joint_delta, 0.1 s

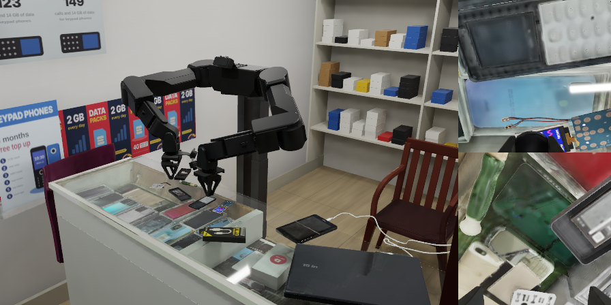R joints -83 18 110 -90 -57 46 57, 491 -37 65, 1 1 -100, 81 59 1, 60. L joints 69 -43 -90 91 60 -44 -71, 521 201 63, 1 1 -100, -100 10 -1, 17. Torso joints 0. Base. Camera 1610 1237 772, -71 -61 -34, -65 76 0

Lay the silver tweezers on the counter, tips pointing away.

R501575505414423325575499 L502572493496516525474483
